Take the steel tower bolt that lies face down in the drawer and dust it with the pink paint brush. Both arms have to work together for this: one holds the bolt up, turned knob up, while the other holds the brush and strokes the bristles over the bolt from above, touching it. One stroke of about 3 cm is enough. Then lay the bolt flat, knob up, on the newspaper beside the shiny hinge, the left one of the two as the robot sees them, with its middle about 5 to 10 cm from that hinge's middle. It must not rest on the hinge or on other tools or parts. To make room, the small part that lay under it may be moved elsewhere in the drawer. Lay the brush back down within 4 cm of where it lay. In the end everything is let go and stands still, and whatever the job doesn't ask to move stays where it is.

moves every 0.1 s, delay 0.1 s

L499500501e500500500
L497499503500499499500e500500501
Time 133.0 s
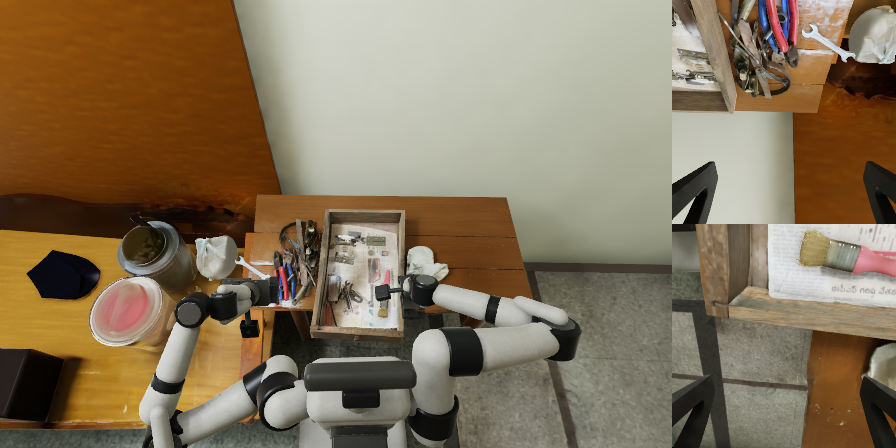C558 R551783350499600495499505600089e607694302 L442734348498582557400500497089e405727259

L496499505500498498500e500501502
L493499508500496497500e499503503
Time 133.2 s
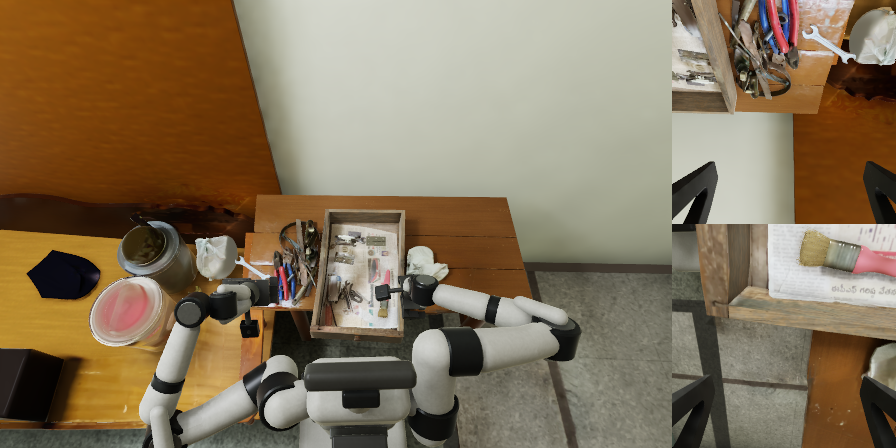C558 R551783350499600495499505600089e607694302 L442734348499582557400501497089e405727259

L490497511501495496500e499504505
L486496513501494494500e499505505
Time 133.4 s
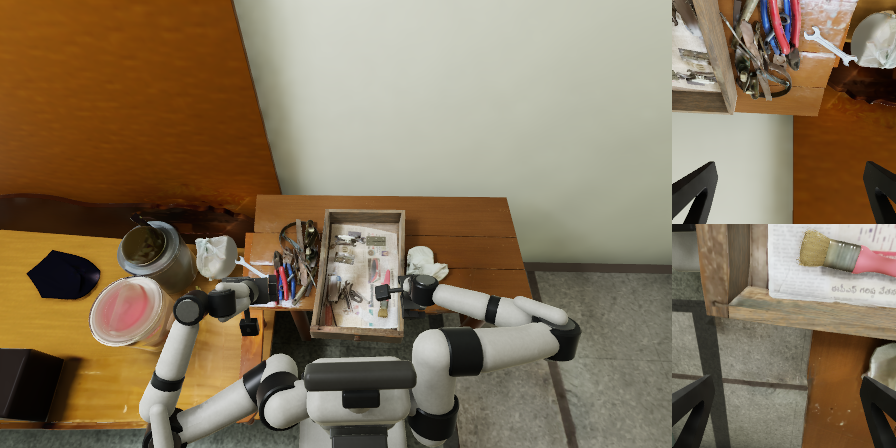C558 R551783350499600495499505600089e607694302 L441735350500583556400503495089e405728260

L484496515501493493500e499505506
L484497517501493493500e499505508
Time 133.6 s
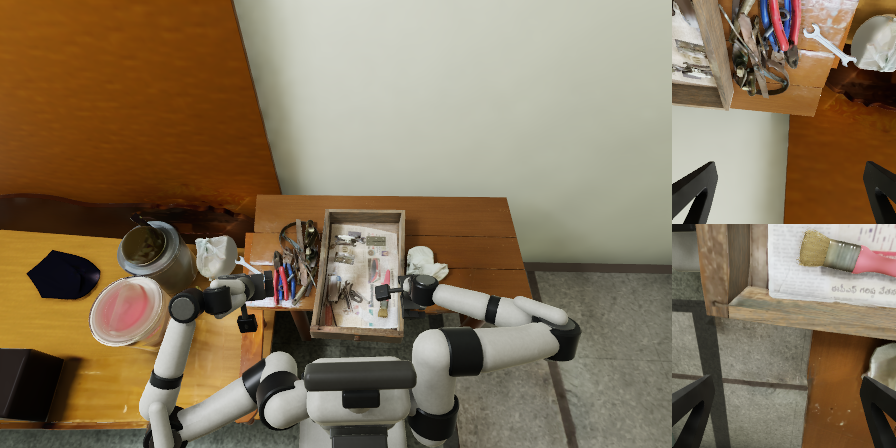C558 R551783350499600495499505600089e607694302 L439735352501583556401507491089e405729261

L484498518500493492500e499506509
L484499520500492491500e499507511
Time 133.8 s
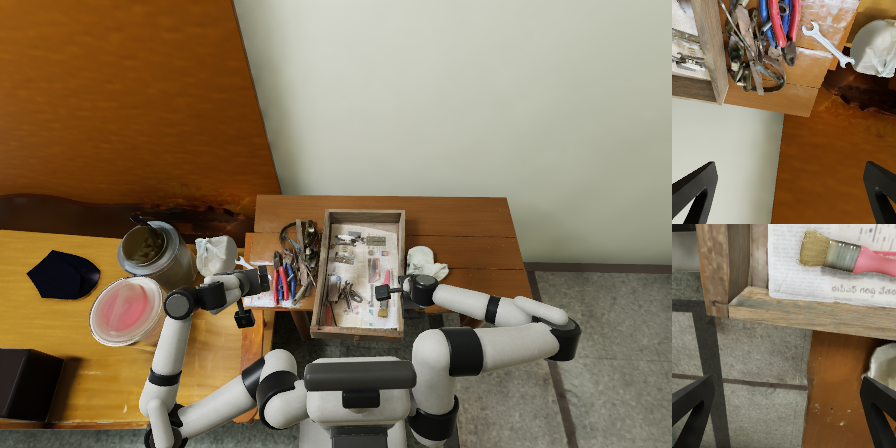C558 R551783350499600495499505600089e607694302 L436735355503583556402512487089e404730263

L483500521500491490500e500508511
L484502522500492490500e500508513
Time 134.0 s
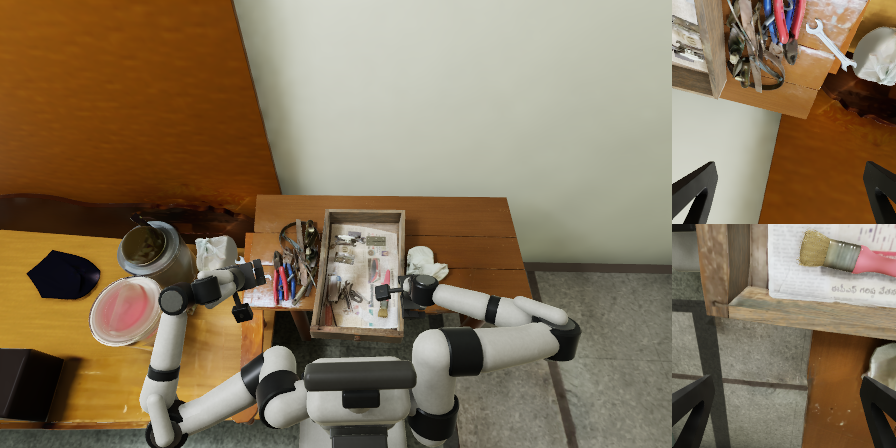C558 R551783350499600495499505600089e607694302 L433736359506583555403519482089e404732265

L485503523499492489500e500508515
L489504524498493489500e500507517
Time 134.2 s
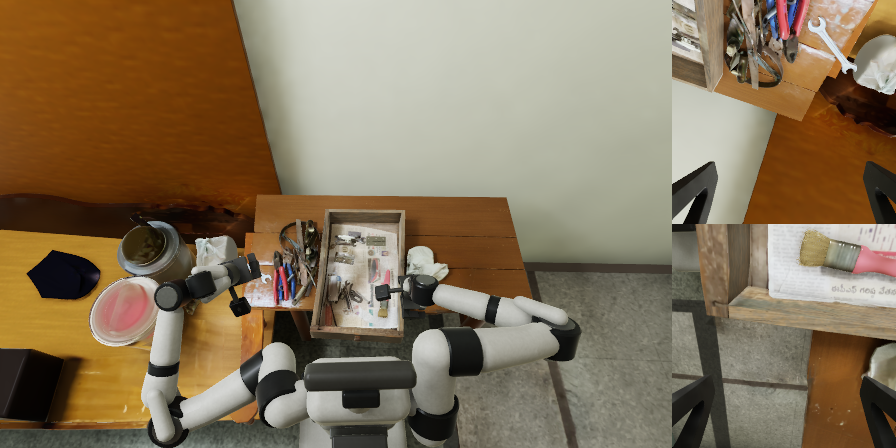C558 R551783350499600495499505600089e607694302 L430738363509584554406525477089e404733267

L491506526498493489500e501507519
L494508527497494489500e501507520
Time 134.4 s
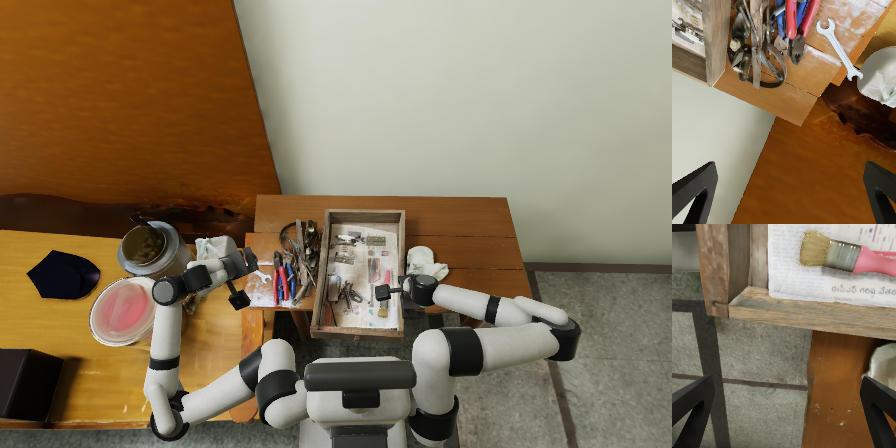C558 R551783350499600495499505600089e607694302 L428740367514584553409532472089e404735271

L499510527497495489500e502507521
L504510527496496490500e503506523
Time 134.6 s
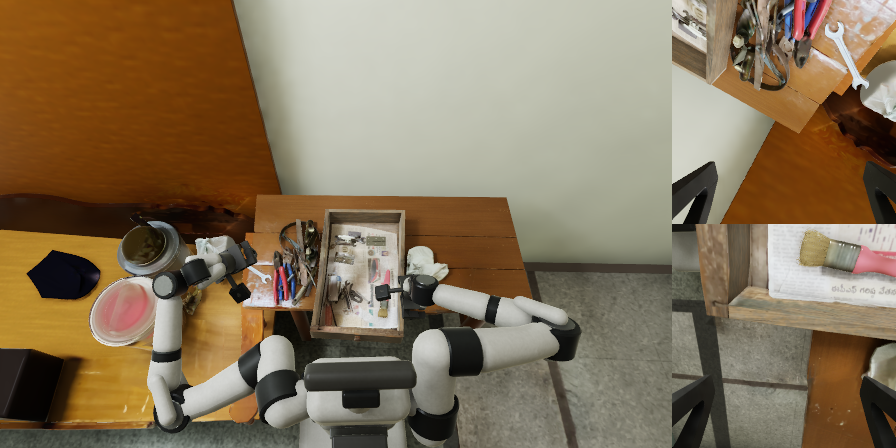C558 R551783350499600495499505600089e607694302 L428743372519584550413538468089e404736275

L510511527496497490500e504505524
L515513527495498491500e505504526
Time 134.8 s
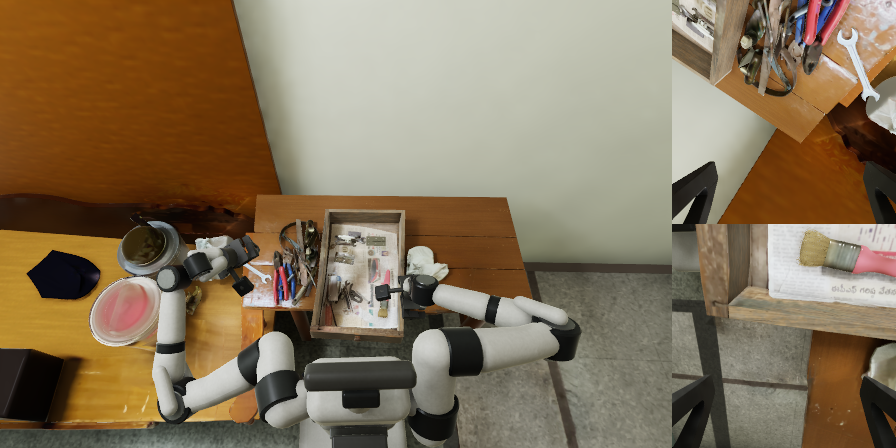C558 R551783350499600495499505600089e607694302 L429746377524585548417543465089e405738279

L520514527494499492500e505502527
L527514526494501493500e506500529
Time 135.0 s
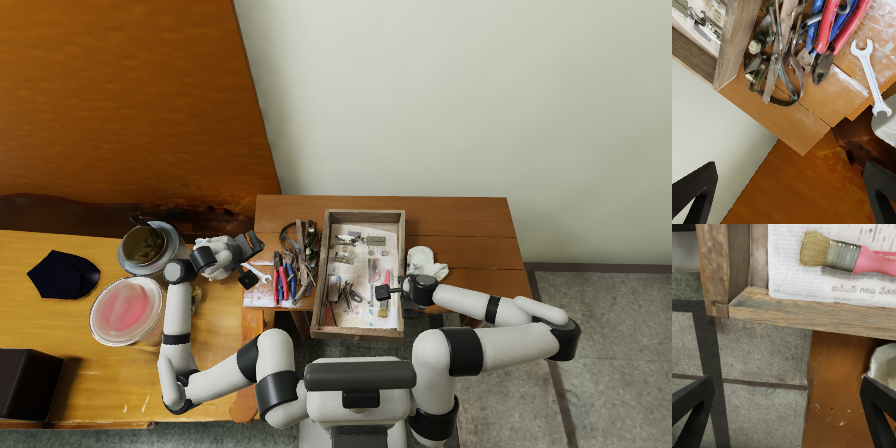C558 R551783350499600495499505600089e607694302 L433751382529585543420547462089e406739284

L531512524494502494500e507498529
L537512521493503496500e508497529
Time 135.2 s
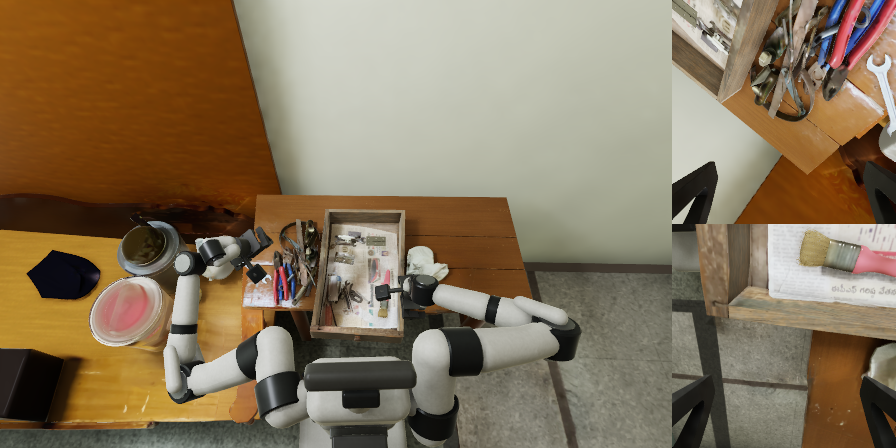C558 R551783350499600495499505600089e607694302 L439755386534586538421548461089e407739290

L540512518493504498500e509495530
L543512514494506500500e510493529
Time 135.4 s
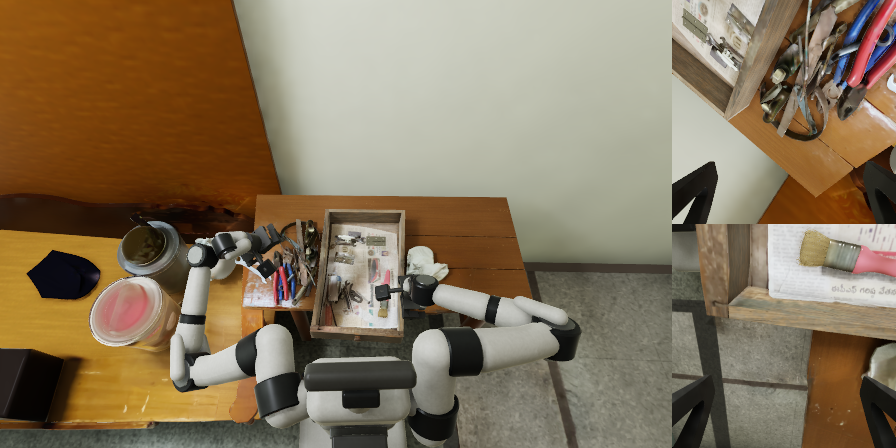C558 R551783350499600495499505600089e607694302 L447759390538587532422548461089e409738295

L543513511494507501500e511491528
L544513507494507503500e511489528
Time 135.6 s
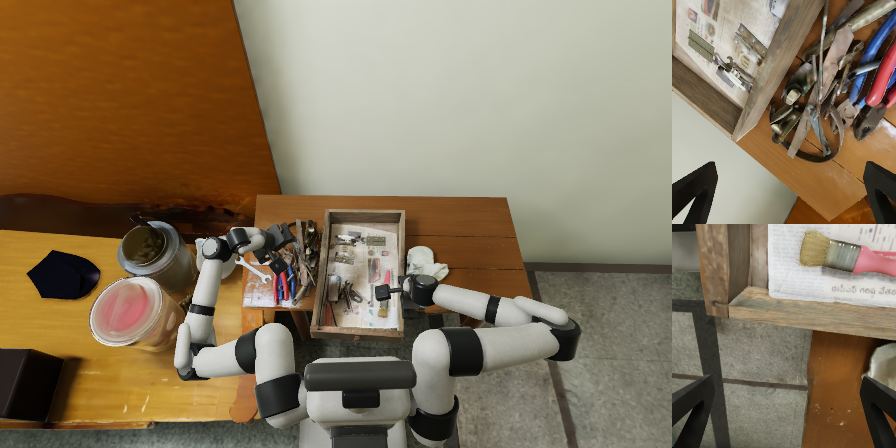C558 R551783350499600495499505600089e607694302 L456762392539589525420546462089e410737301

L544512504494507504500e512488527
L543512500495508506500e513486526
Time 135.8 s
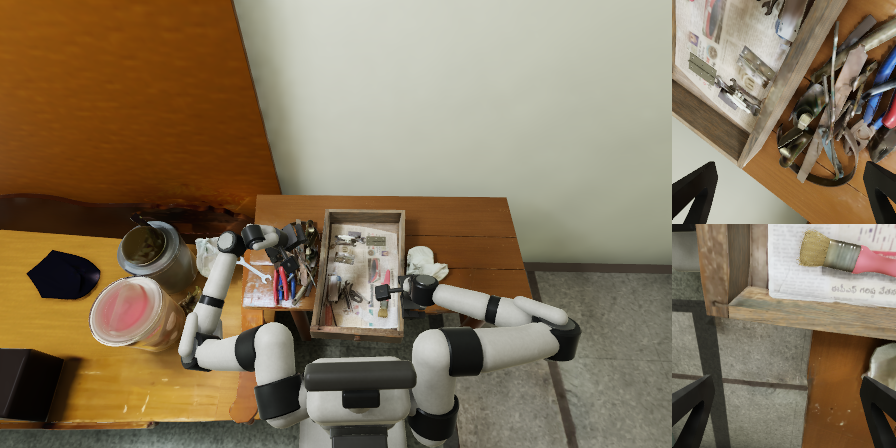C558 R551783350499600495499505600089e607694302 L466766392538591518416542465089e413735306

L539513497496508508500e513485524
L536514494497509509500e513485522
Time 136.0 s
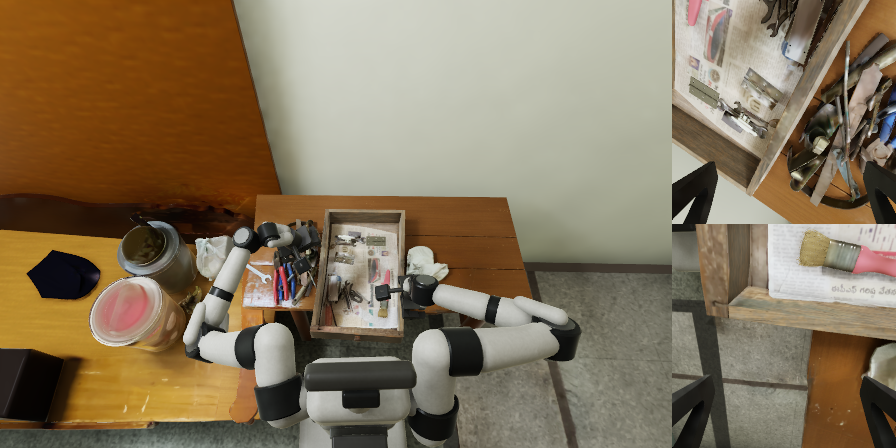C558 R551783350499600495499505600089e607694302 L475770391535593511413537468089e415733311

L531514493497509509500e513484521
L527514491498508510500e513483519
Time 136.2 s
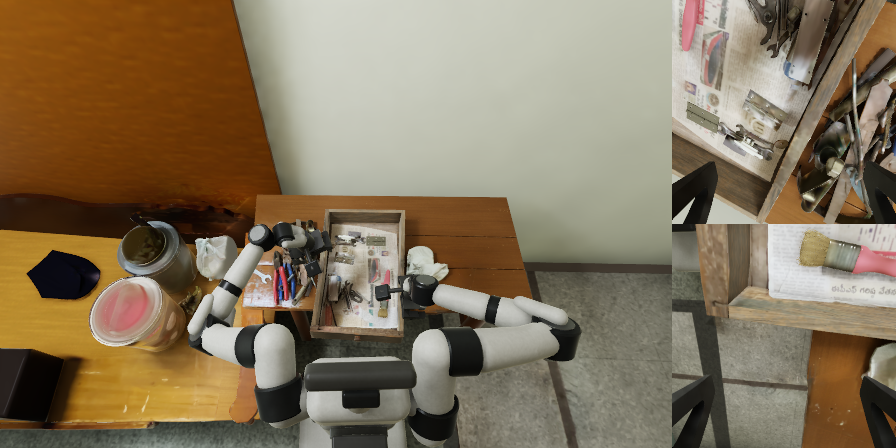C558 R551783350499600495499505600089e607694302 L482774388530595505408530474089e417730315

L522513490499507511500e512483516
L517513490500508511500e511484515
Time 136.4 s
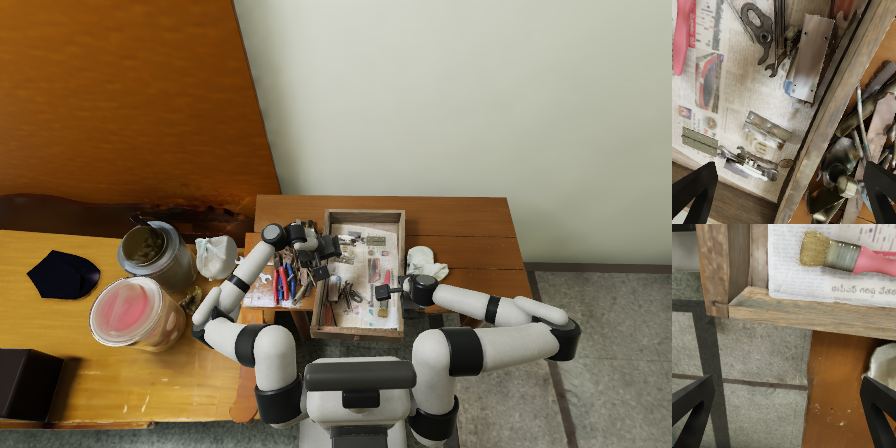C558 R551783350499600495499505600089e607694302 L487778386523597501405523479089e420727319

L512513491500507511500e511484513
L508513492501506511500e510485512
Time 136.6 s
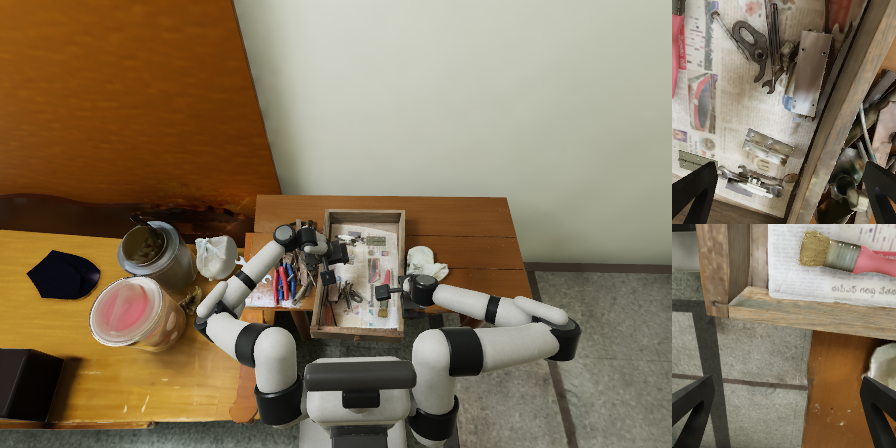C558 R551783350499600495499505600089e607694302 L491781382515599499402515485089e422724321

L506511493501506510500e509486510
L502509494501505509500e508487508
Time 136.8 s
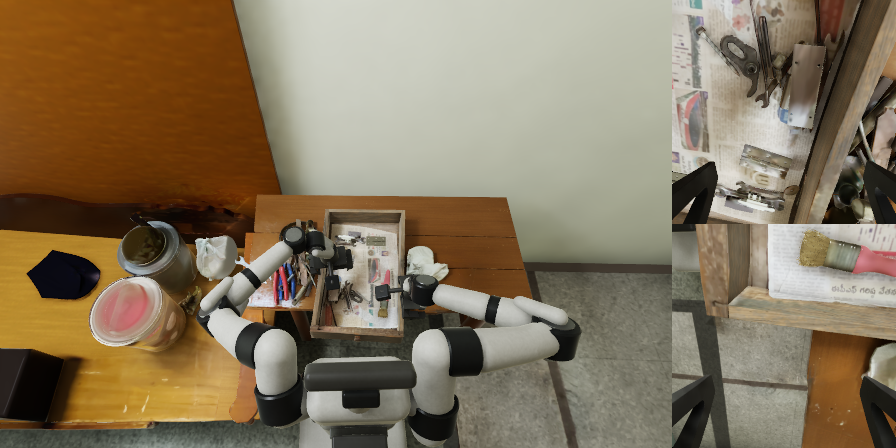C558 R551783350499600495499505600089e607694302 L493784380508600498401508490089e424722323

L500508495502504509500e507489507
L498507497502503508500e506490505
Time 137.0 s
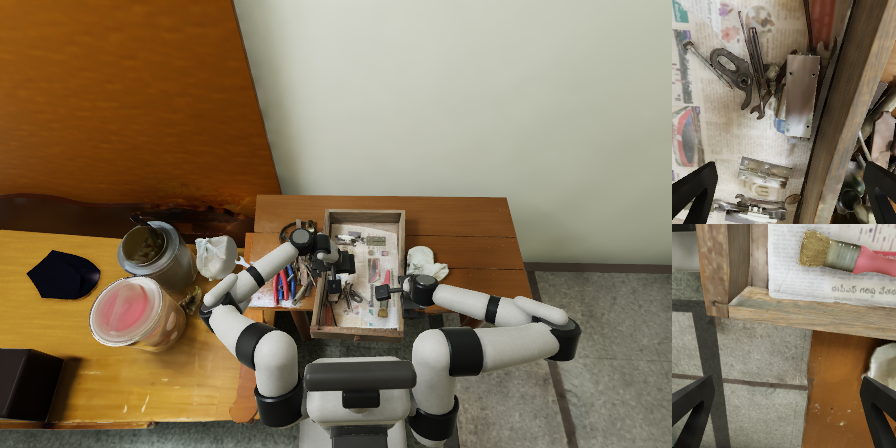C558 R551783350499600495499505600089e607694302 L493787378502600498400502494089e425719325

L498506498501502506500e505492504
L497504501501501505500e503494503
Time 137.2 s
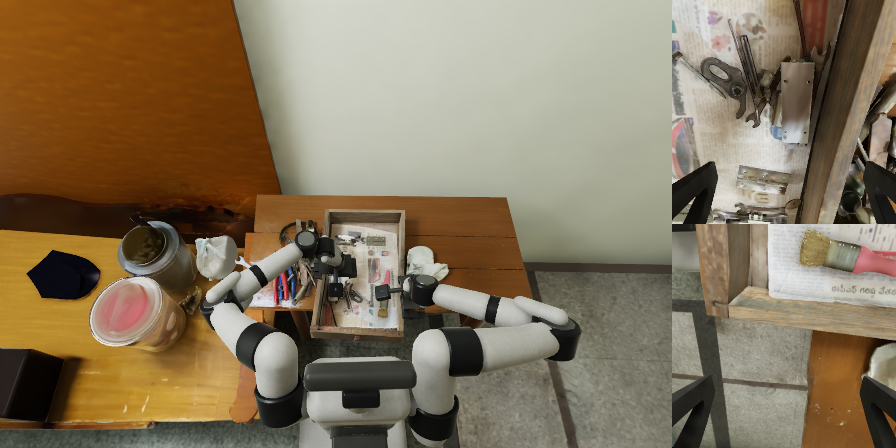C558 R551783350499600495499505600089e607694302 L493788376497600498400497497089e426718326

L497501502501501503500e502496502
L498500503e500498501
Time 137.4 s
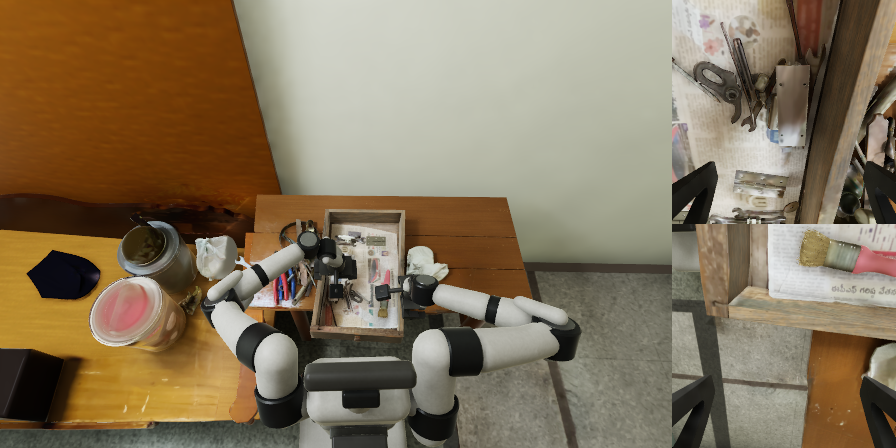C558 R551783350499600495499505600089e607694302 L493789376495600498400494498089e427717326

L497500503
L498501502
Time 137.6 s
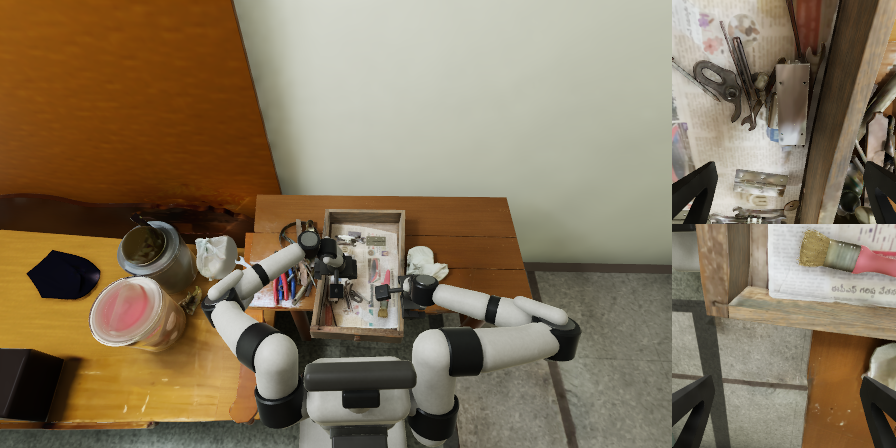C558 R551783350499600495499505600089e607694302 L493789376494600499400494498089e427717327

L498500502
L498500502
L498500501
hold
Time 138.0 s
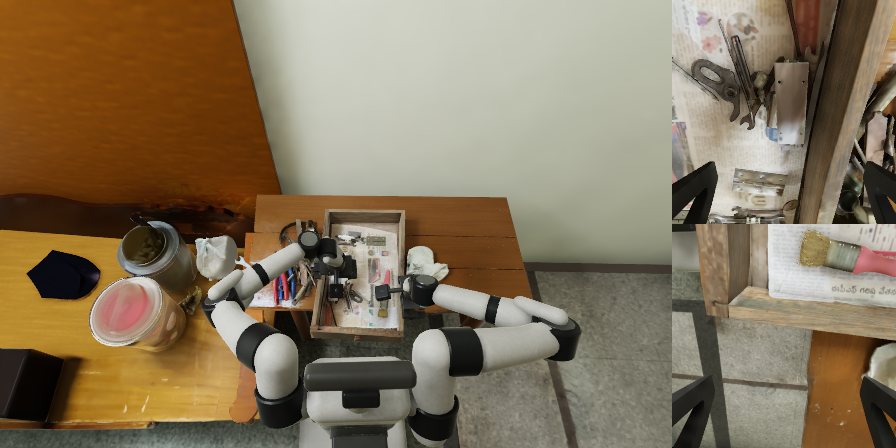C558 R551783350499600495499505600089e607694302 L493789376494600499400494498089e427717327

hold
hold
R497504509500486500460 L499508500501499501460
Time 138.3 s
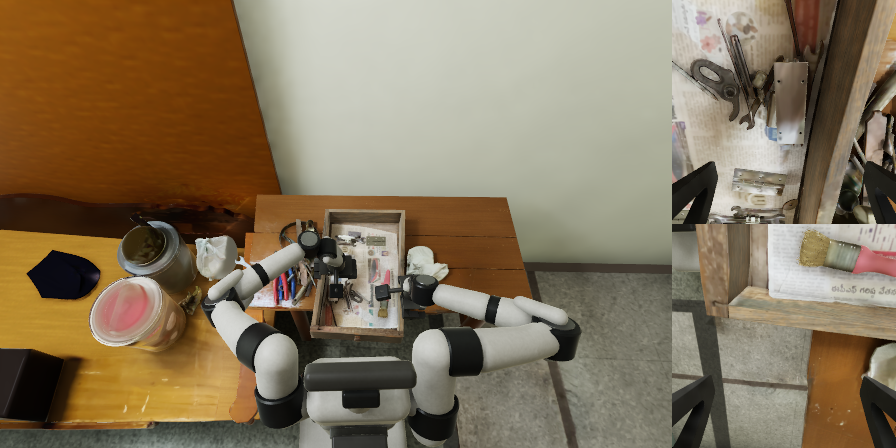C558 R551783350499600495499505600089e607694302 L493789377494600499400494498089e427717327

R494508517499472499460 L498517500501499503460
R494509522499465498460 L499522498500499503466
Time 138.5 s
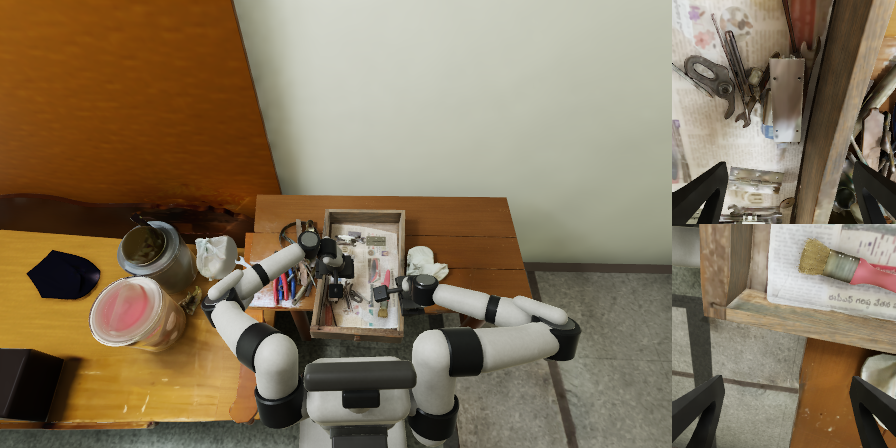C558 R549784352499600495486505599067e607694303 L492790377492600501400492498065e428717327

R491508522499465498478 L501524496499499502486e509501504
R491509521498465499494e491503518 L501522498499499502500e509499505
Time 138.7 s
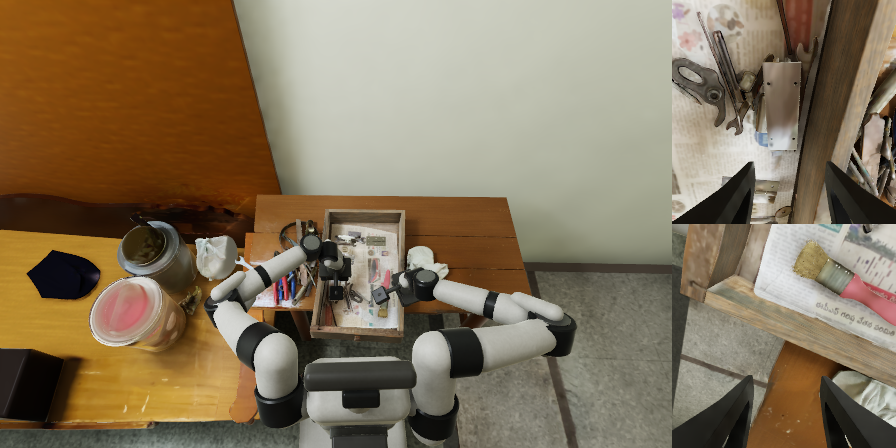C558 R548786356502600494462506592037e605694305 L491795376489599500401489497041e429719327

R491509522498465499500e490506520 L500519502500499503500
R492508524499465498500 L502515504
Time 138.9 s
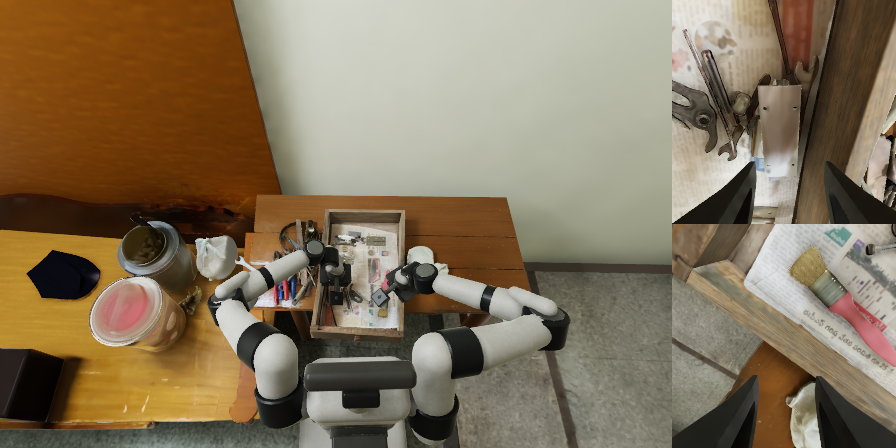C558 R547788360504600494440507580034e604695308 L491800375486599499401486497041e430719328

R490509521499465498500 L503518500500499501500
R490509523499466499500 L501519498
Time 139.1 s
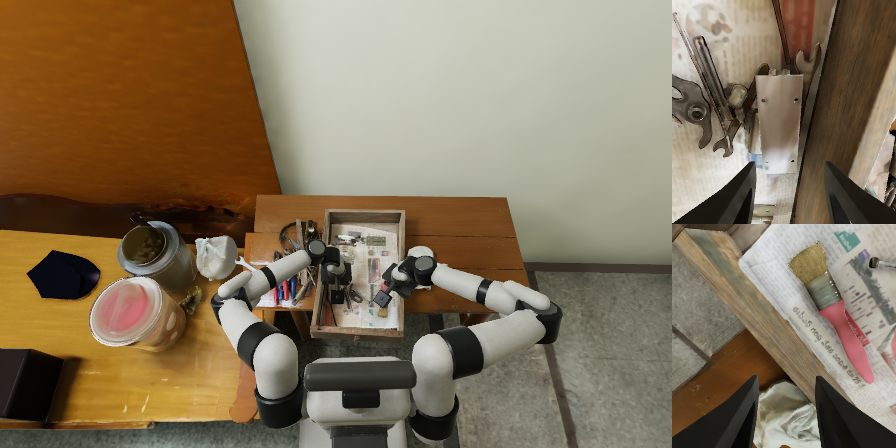C558 R545789364507600494422509563034e602697312 L490803377485599500401485497041e432720329

R490510522499465499500 L501518498e506503502
R487513519499471499500 L501516498e505502502
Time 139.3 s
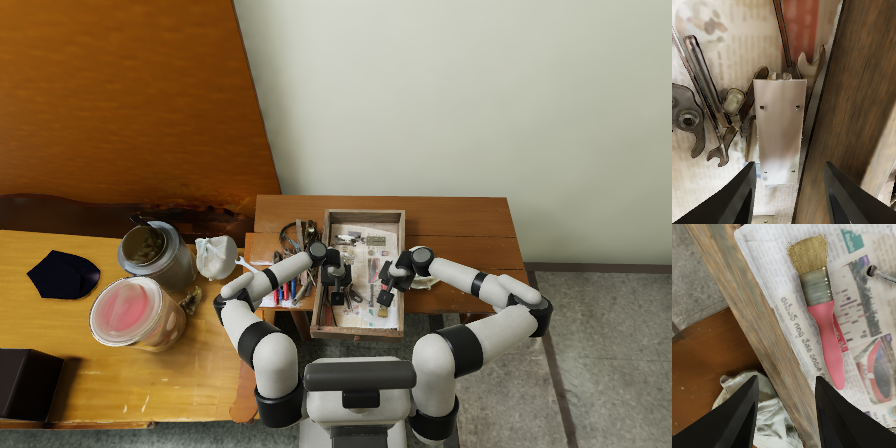C558 R544791369508600496410509542034e599700316 L490806377484599500401484496041e433722329

R483515515499478499500 L500514500
R477519509499488500500 L502506502
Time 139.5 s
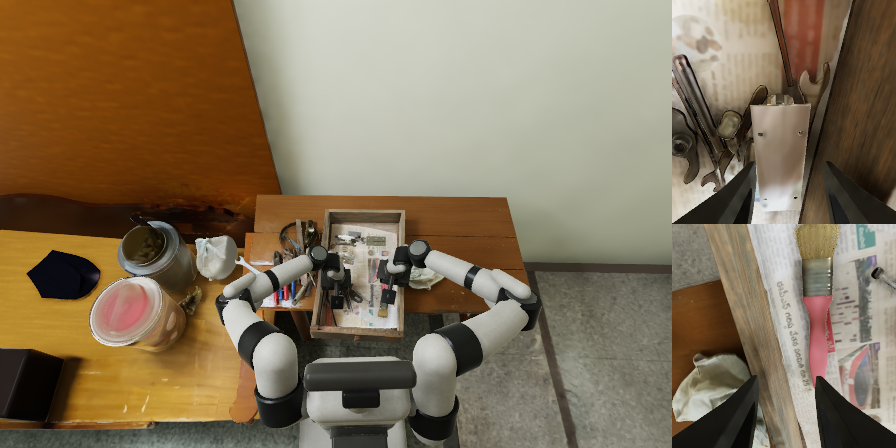C558 R542794372511599497404511524034e596703320 L490810375483599499401483497041e434722329

R475521506500495501500 L503502501
R483513502 L503501500
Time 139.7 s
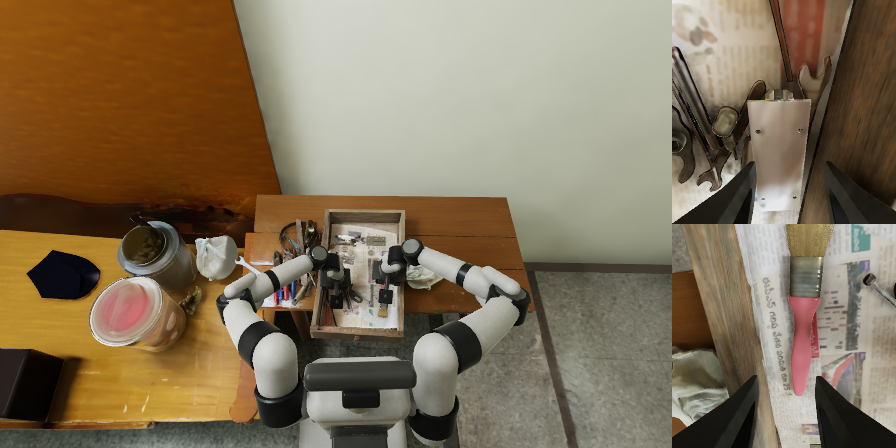C558 R538797374511599497402511517034e593707324 L489811376483599499401483496041e434722329

R493505502 L502501500
R499500503 L502501500
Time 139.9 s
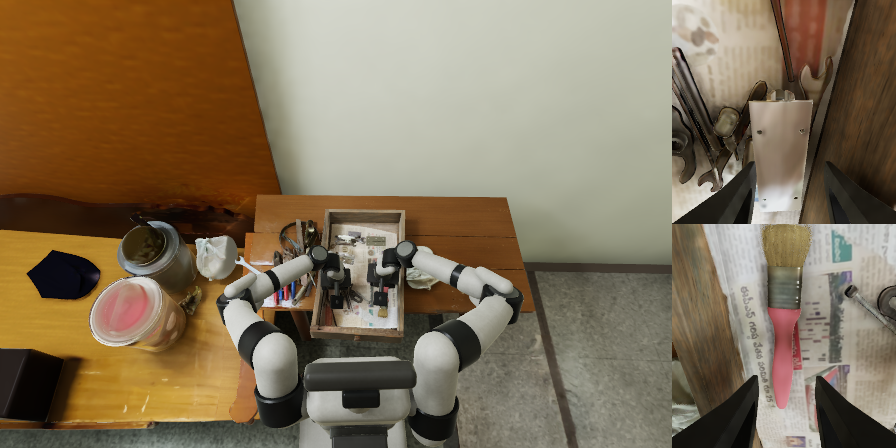C558 R535800373510599496402511516034e591709325 L490811376483599499401483496041e434722329

R501499503 L502501500
R500499503
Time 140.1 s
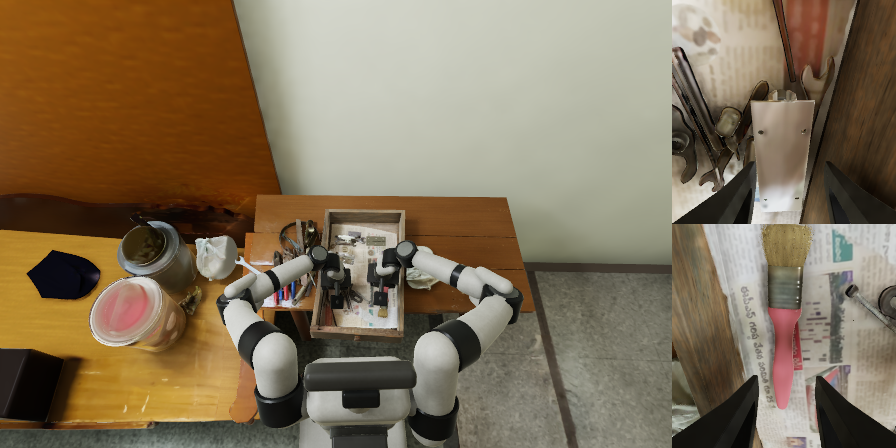C558 R535800373510599496402511516034e591709325 L490811376484599499401484496041e434723329

R500499503
R500499502
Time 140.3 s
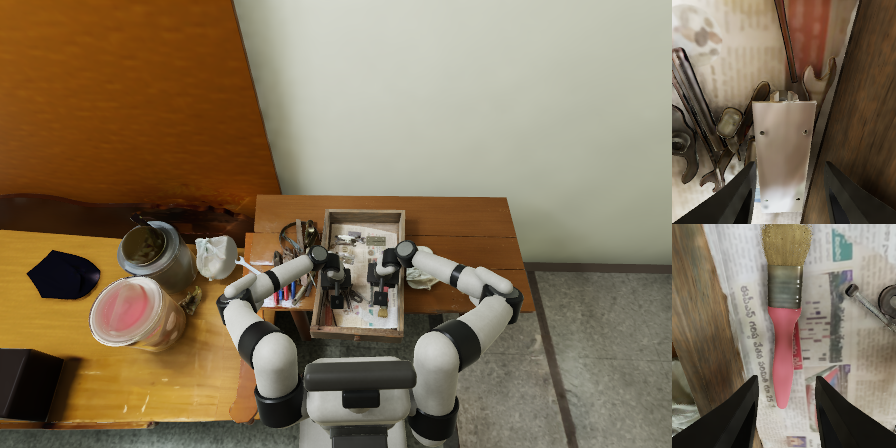C558 R535800373510599497402511516034e591709325 L490811376484599499401484496041e434723329

hold
hold
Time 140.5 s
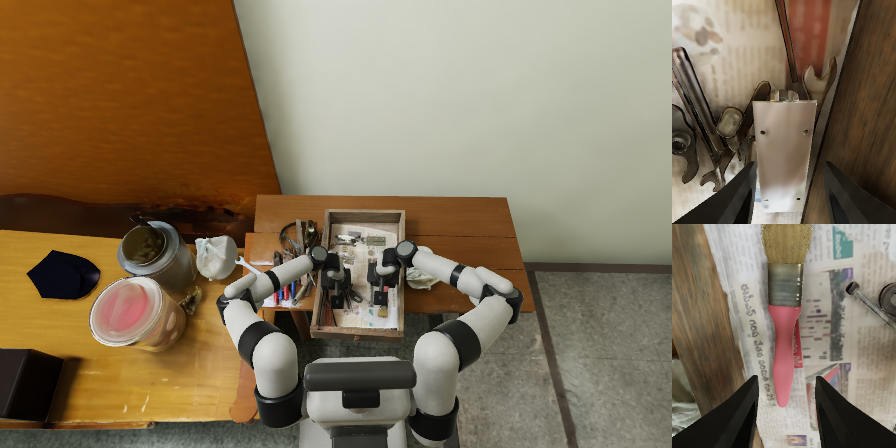C558 R535800374510599497402511516034e591709325 L490811376484599499401484496041e434723329

R502512502
R505525503
R505533500 L502500502500500498500
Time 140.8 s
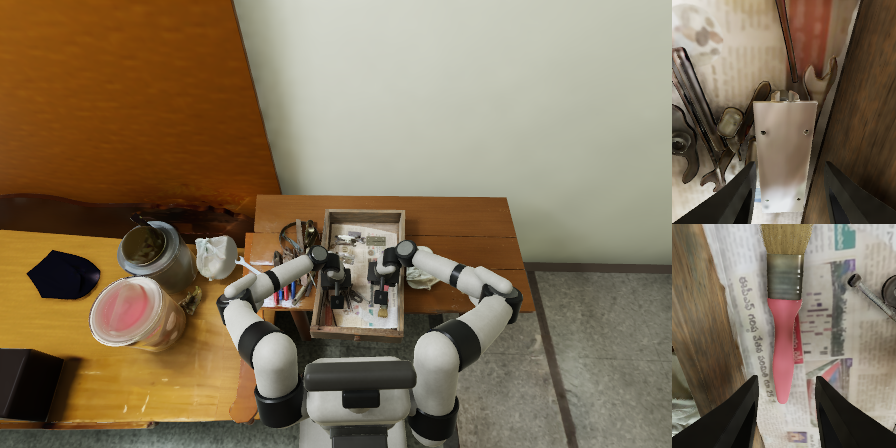C558 R536802376511599499402511517034e591710325 L490811376484599499401484496041e434723329

R501533495498500500500 L504502504500500495500
R498526495 L502505504500500496500
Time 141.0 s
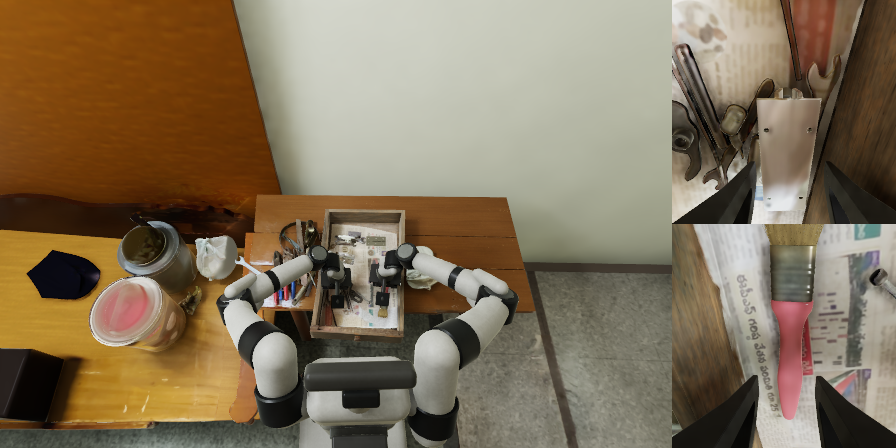C558 R538809376511599498402511518034e590714326 L491811377487599499401487496041e434723329

R498521496 L500508501
R499515497 L500509499
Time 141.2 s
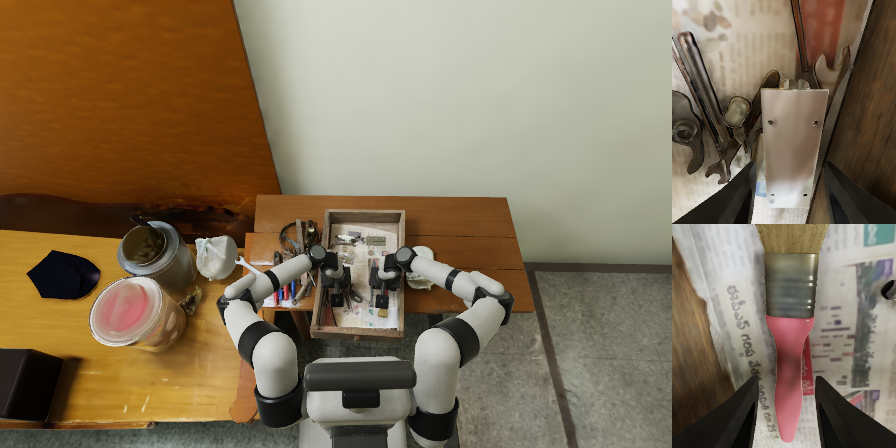C558 R538813376511599498402511518034e589717326 L491812378489599500401489495041e434724329

R499512498 L501509499
R498509498 L500506499
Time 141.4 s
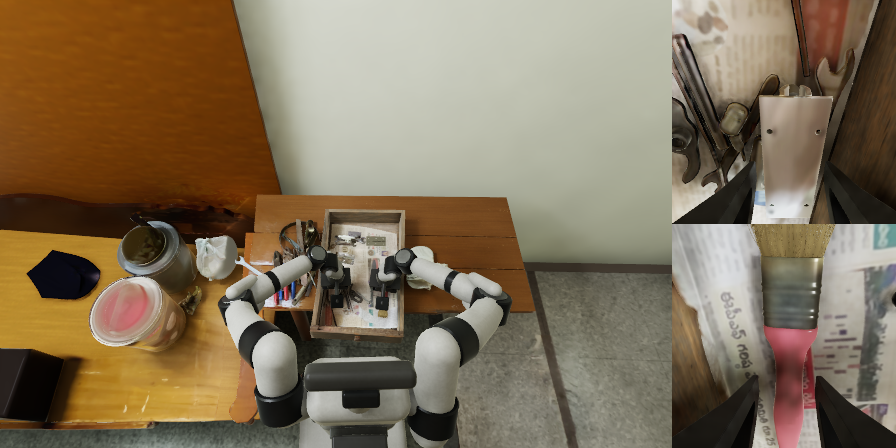C558 R538816376511599498402512518034e588718326 L491814378489599500401489495041e435725329

R498509498 L500502499
R498506497 L499500499500500500460
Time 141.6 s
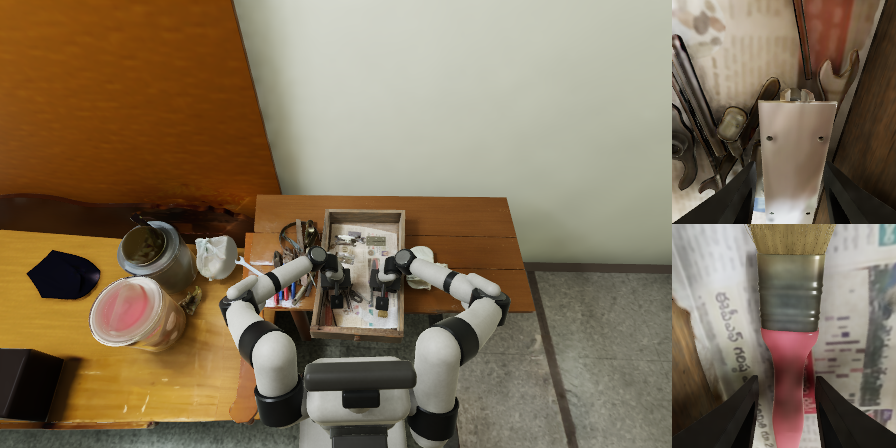C558 R538817376511599498402511518034e588719326 L491815378489599499401489495041e435725329

R498503497 L498499499500500500460
R497501498 L498499499500500500469
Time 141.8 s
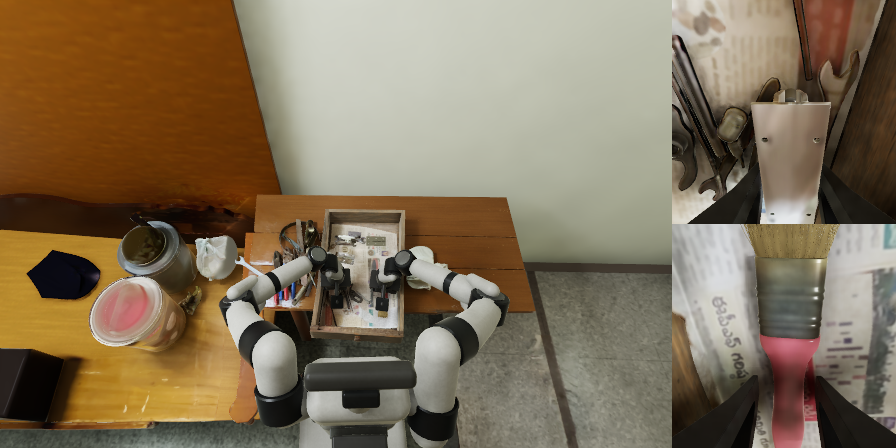C558 R539818376511599498402511518034e588720326 L491815378489599499401489495031e435725329

R498501498 L499500499500500500469
R498501498 L500500499500500500469
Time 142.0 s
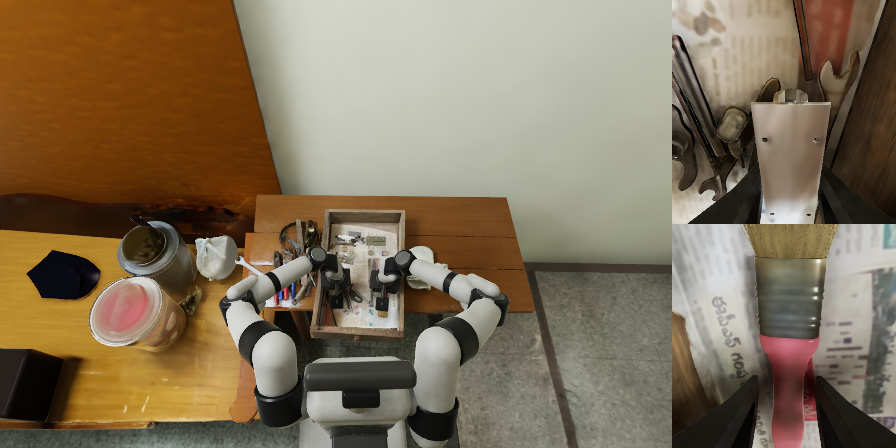C558 R539818376511599498402511518034e588720326 L491815378489599499401489495031e435725329

R498501497
R498501498
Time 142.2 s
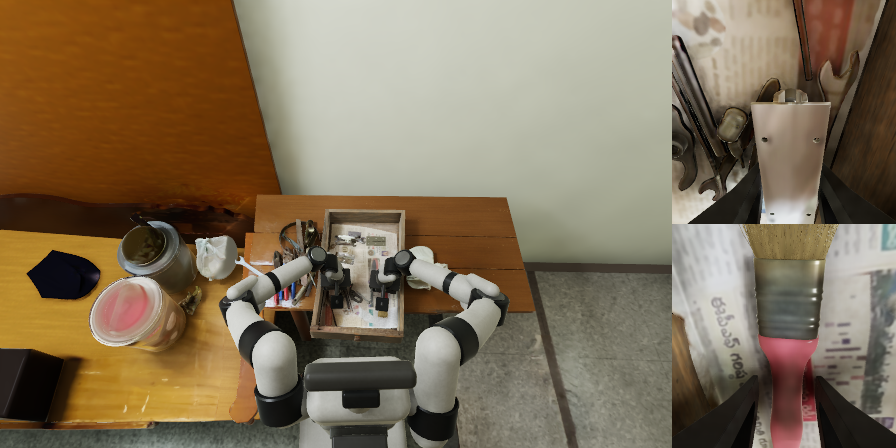C558 R538818376511599498402511518034e587720326 L491815377489599499401489495031e435725329

R499501498
R499501498
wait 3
R500500499500500500466 L503484500
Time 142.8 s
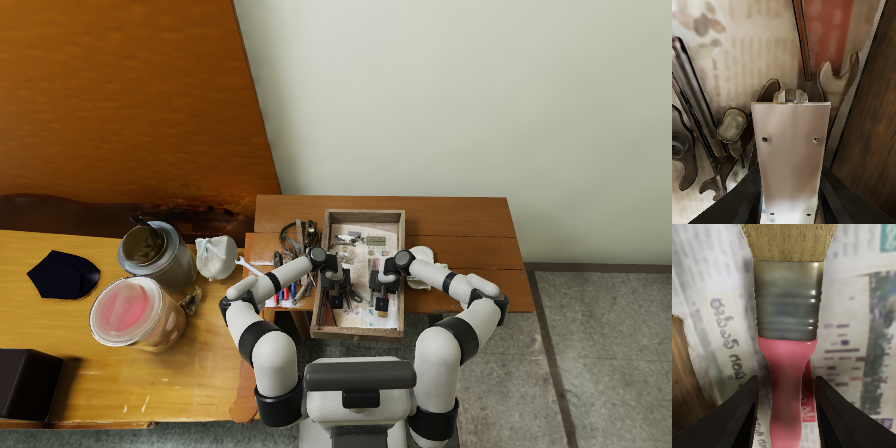C558 R538818375511599498402511517034e587720326 L491815377489599499401489495031e435725329

R500499499500500500466 L505469500
R501499500500500500479 L506459502500500499490
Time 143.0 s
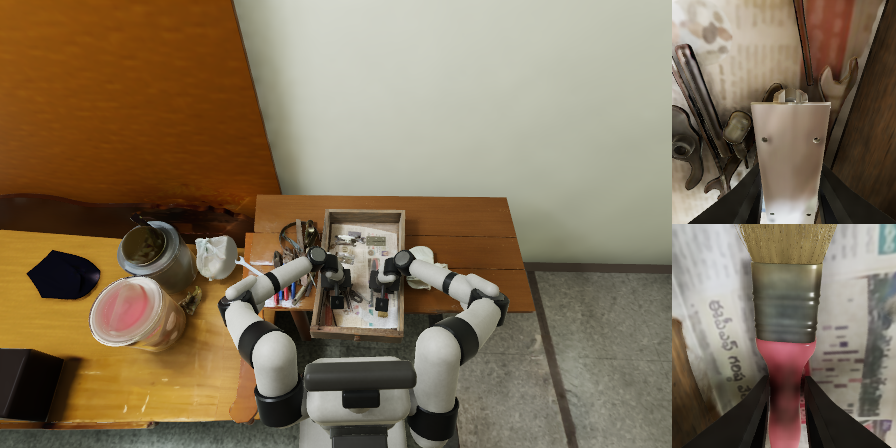C558 R538818375511599498402511517020e587720326 L492813376490599498401490496031e434724329

R502499501500501500483 L505458506501499499490
R502482501500501500483 L502461505499495493490
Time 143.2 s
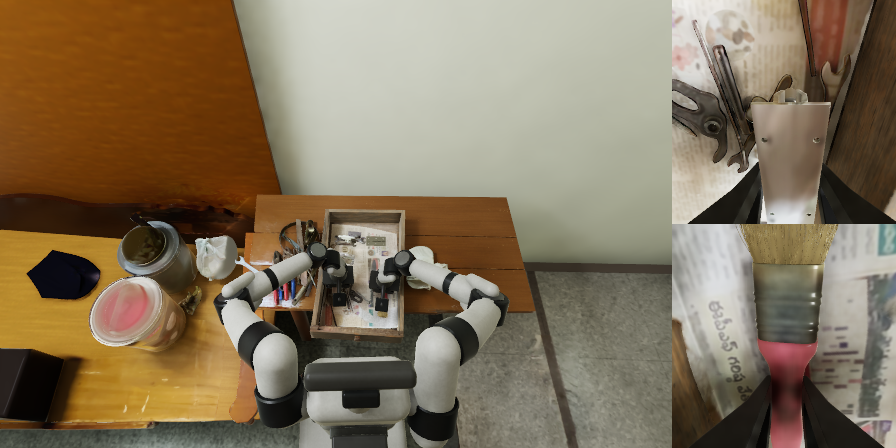C558 R538818375511599498402511517018e588720326 L494805376491600498400491496031e432720329

R502464501500500500483 L502463504496491486490
R504451504501501499490 L499465505494486478490
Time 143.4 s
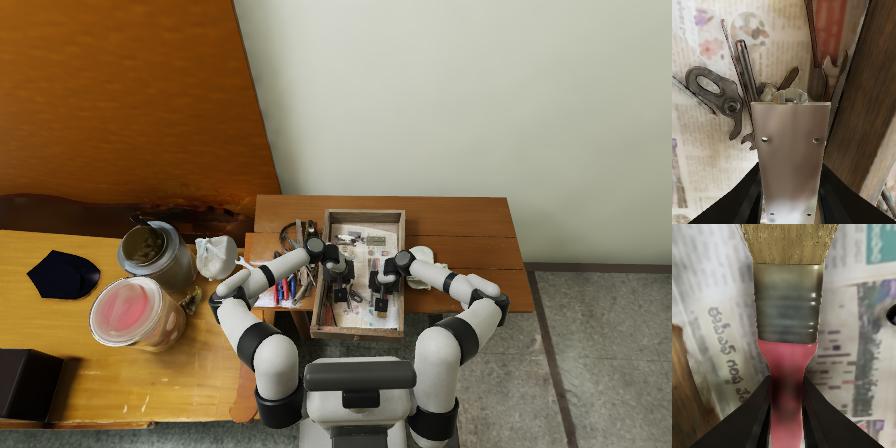C558 R537816374509600496402509517018e588718326 L495797376498600496400498492031e430717328

R508450506502502497490 L498468505492484473490
R506450506504506498490 L498469504490482469490
